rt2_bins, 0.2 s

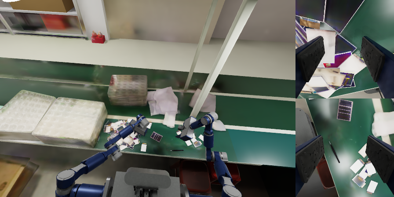R 451 -216 255, 19 30 -93, 95 -30 10, 58. L 515 113 42, 2 7 -100, -44 -89 -7, 51. Camera -60 7 1227, 65 3 -76, 8 -100 3

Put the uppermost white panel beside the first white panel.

0 128 128 128 128 128 128 87 145 140 128 131 124 113 106
